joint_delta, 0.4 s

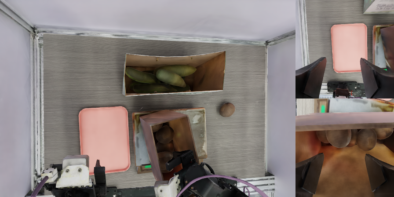R joints 51 114 138 -95 -17 -49, 221 9 275, -4 43 -90, 97 21 6, 78. L joints -6 86 128 -89 -3 -4, 285 289 380, 66 0 -75, 0 -100 0, 65. Camera 455 204 852, -1 -17 -99, 0 -99 17

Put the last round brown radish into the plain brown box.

R475419595535470522501 L500500500500500500501
